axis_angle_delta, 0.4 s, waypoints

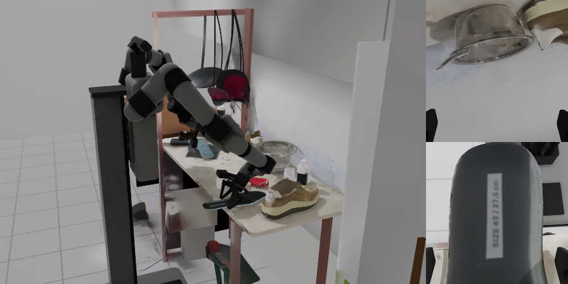R 265 -213 15, -60 4 -80, 6 100 0, 88. L 350 56 208, 84 11 -52, 1 97 22, 89. Camera -363 -1632 837, 35 87 -34, 93 -37 0

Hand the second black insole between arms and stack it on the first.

right position: 0.0 0.0 0.0; rotation: 0.65 0.23 -0.73 0.2; gripper: 8.2
left position: 0.0 0.0 0.0; gripper: 9.0
